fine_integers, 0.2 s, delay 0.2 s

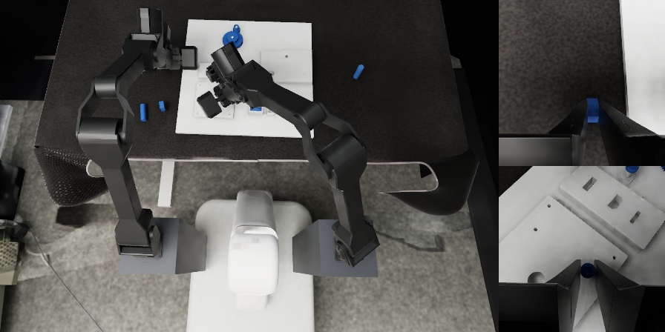R 418 69 35, 43 33 -84, 60 -80 0, 9. L 529 237 24, 54 -1 -84, -1 -100 0, 7. Camera -46 -7 838, 29 1 -96, 1 -100 0
41801,6926,3456,-26989,-9011,-8012,935,52861,23734,2430,30095,-183,8812,678

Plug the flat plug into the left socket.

41809,6859,3379,-27003,-8992,-8023,2352,52861,23734,2430,30091,-198,8816,64
